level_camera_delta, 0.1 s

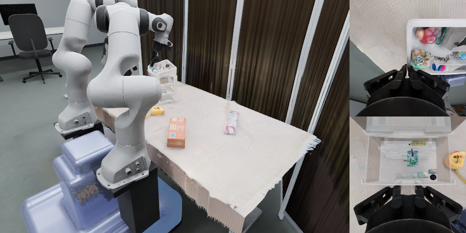R -277 562 1377, 31 94 11, 33 0 -95, 34. L -161 430 1525, -37 92 -13, 33 -1 -95, 5. Camera 650, 0 49 87, 100 0 0

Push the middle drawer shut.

R529500511503500490499 L500500500500500500495
